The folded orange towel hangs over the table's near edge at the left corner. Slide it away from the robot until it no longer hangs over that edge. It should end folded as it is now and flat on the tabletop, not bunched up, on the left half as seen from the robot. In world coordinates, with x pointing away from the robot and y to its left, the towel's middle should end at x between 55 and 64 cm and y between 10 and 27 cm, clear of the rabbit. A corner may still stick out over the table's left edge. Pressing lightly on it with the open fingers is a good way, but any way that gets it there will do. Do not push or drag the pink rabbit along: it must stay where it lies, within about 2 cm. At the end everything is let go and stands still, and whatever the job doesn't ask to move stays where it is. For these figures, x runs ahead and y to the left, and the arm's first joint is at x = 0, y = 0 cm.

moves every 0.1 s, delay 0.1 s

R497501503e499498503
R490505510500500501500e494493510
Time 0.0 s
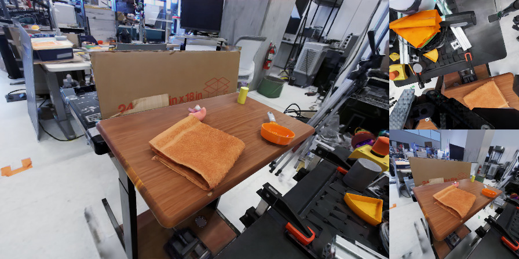C531 R556463285513599493408509461087e648402230

R478512521499500503500e487486522
R464522533499501504500e478479536
R453534545498501505500e468473552
R444547554497502504500e457470566
R437562560497502504500e445472577
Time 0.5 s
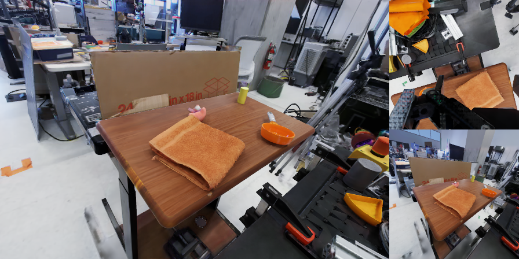C531 R542473298505600493408502461087e639397242

R433576562497503503500e434477584
R432588562498504503500e425486588
R435598560500505502500e418497587
R441606557501505501500e414508583
R449611551503505500500e413519576
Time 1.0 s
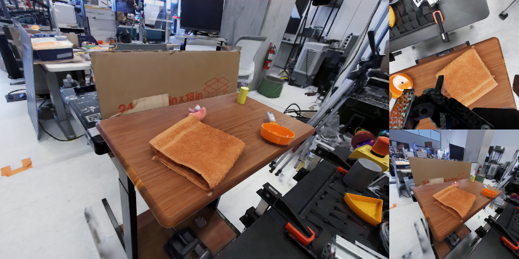C531 R521507319499600492406496465087e616394267

R458611546504504499500e415528567
R468607539505504498500e421535558
R476598533505503498500e430538547
R483584527505502499500e441537537
R488565522505501499500e454532526
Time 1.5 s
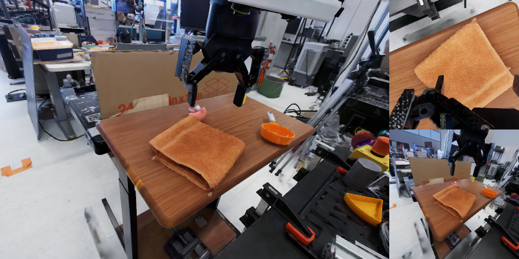C531 R513546330500600496405498468087e592402285

R491542517504501499500e469523516
R492520512504501499500e483513508
R493505509503501500500
R494497508
R496495506
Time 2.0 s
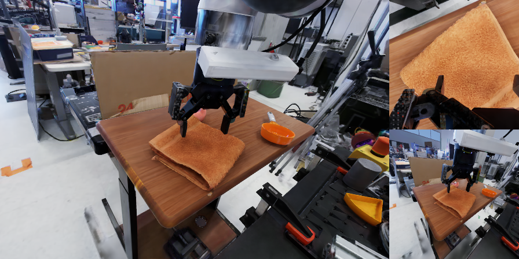C531 R511554332500600498405500467087e584408290

R497496505
R498497505
R498497504
R499498503
hold
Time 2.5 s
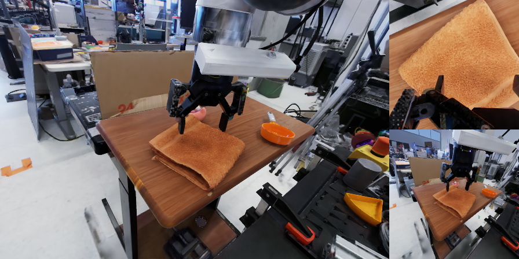C531 R511554333500600500405500468087e584408290

hold
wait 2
R501502501
R502505502
R502507504
R502507503
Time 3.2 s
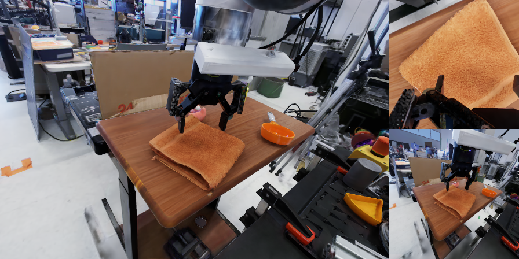C531 R511554334500600500405500469087e583408290

R502510503
R501512503
R501513504
R501514504
R501514505
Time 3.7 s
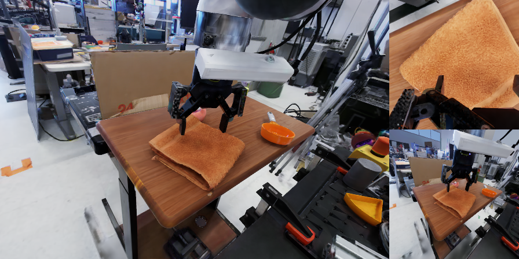C531 R512556334500600500405500469087e582409291

R500513505
R500514504
R499514504
R499513503
R499514503
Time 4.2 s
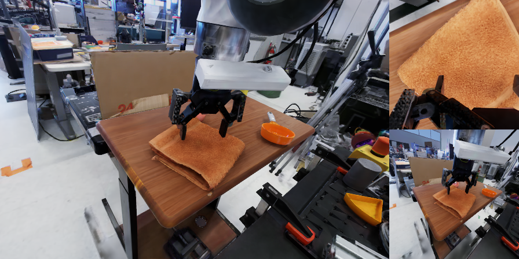C531 R512560335500600500405500469087e581411292

R499514503
R499513503
R499514503
R500500500500500500500
R500500500
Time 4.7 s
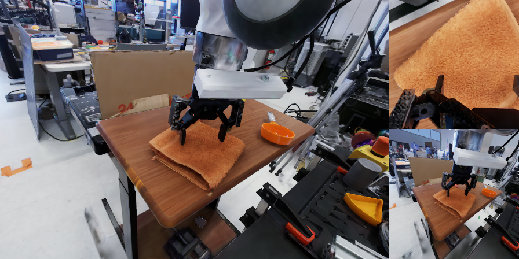C531 R512562335500600500405501469087e579413293

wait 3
R501502500
R501505501
R501507501
R501510502
R500513502
R500514502
R500515502
R499515503
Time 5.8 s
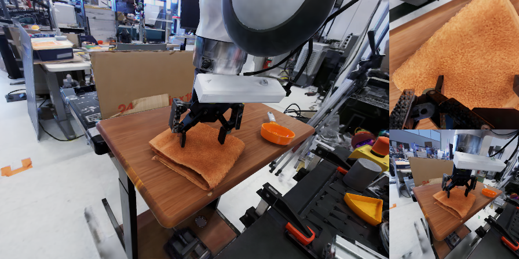C531 R512565335501600501405501470087e578414294

R498514503
R498514503
R498515503
R498515503
R500500500
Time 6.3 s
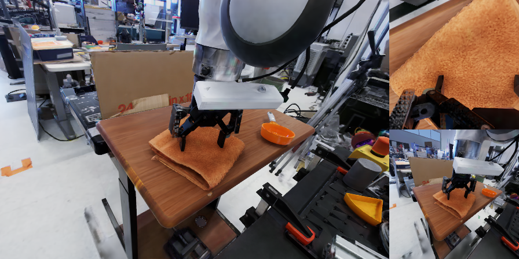C531 R512566335500600501405501470087e577415294

R500500500
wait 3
R500502500
R498504500
R494505502
R489507504
R482508506
R477510507
R472512508
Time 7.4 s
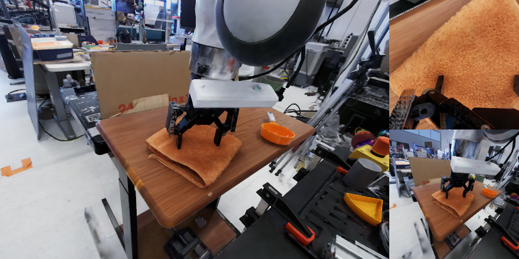C531 R508566337499600502405500469087e575417295

R469513509
R468513509
R467513510
R469514509
R472514508
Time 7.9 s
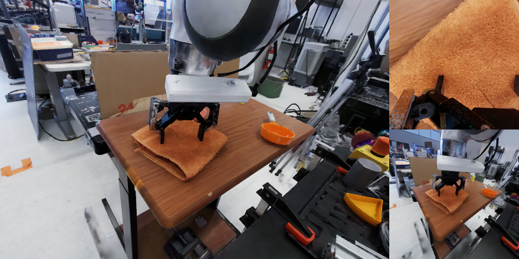C531 R497567341499600502405500469087e572421296

R476515506
R483514504
R486515502
R488515501
R488515501
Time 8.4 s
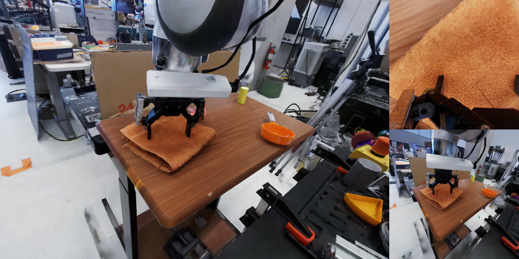C531 R492567343499600502405500469087e569425297

R488515501
R490515500
R490515500
R490515499
R492515499
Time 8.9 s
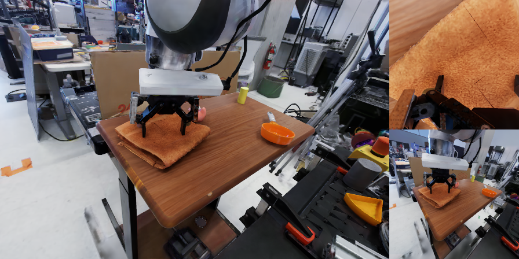C531 R489567344499600502405500469087e568426297

R495515498
R497515497
R498515496
R500500500500500500500
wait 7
R501487499
R501473499
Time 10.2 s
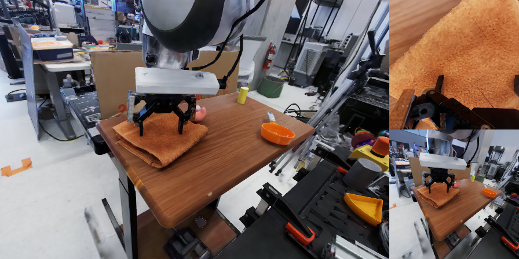C531 R488566344499600502405500469087e568426297

R502450497
R505431494
R510419489
R515414483
R516438482
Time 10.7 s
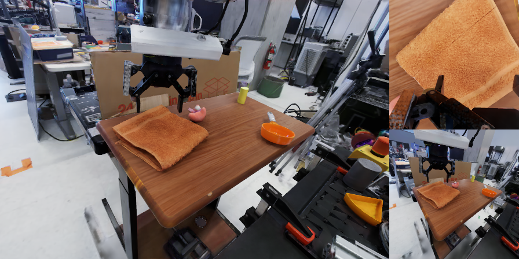C531 R487543345498600503405499469087e574417294

R515464484
R513487487
R510500490
R505503493
R500500497
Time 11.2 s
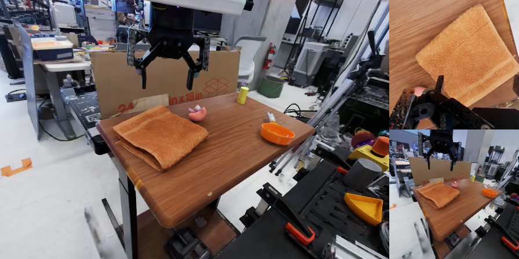C531 R491538341500600502405500469087e580411290

R497497500
R497496501
R497496502
R498497502
R498498501
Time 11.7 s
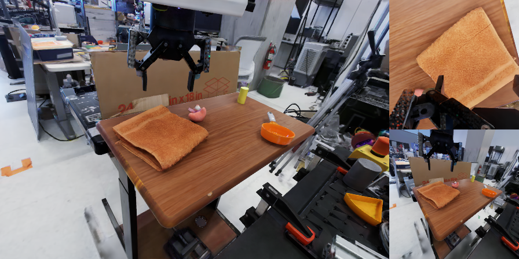C531 R491537341499600502405500469087e580410290

hold
hold
hold
hold
hold
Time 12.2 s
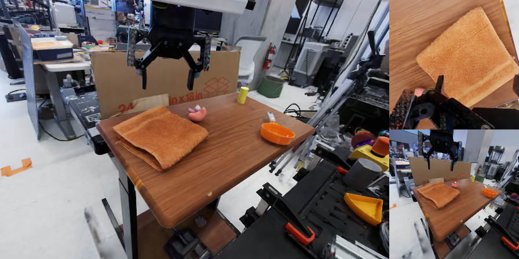C531 R491537341499600502405500469087e580410290

hold
hold
hold
hold
hold
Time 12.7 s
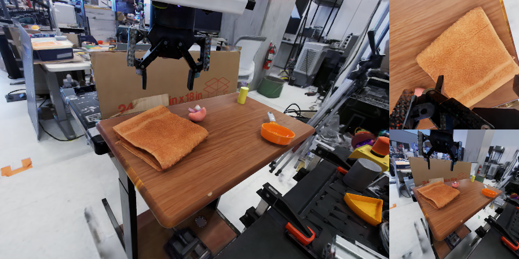C531 R491537341499600502405500469087e580410290

hold
hold
hold
hold
hold
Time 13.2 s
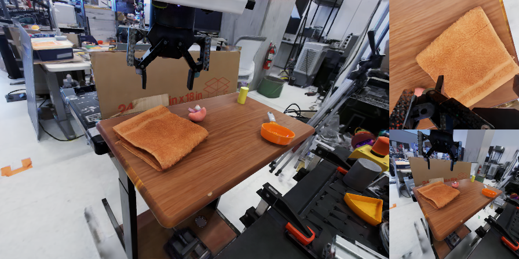C531 R491536341499600502405500469087e580410290

done
